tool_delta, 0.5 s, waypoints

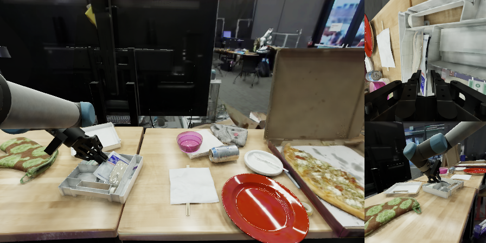R -292 446 524, 71 70 -9, -70 71 8, 17. Camera 518, 1 47 88, 100 -3 0

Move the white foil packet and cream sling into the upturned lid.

R500485500500500501500
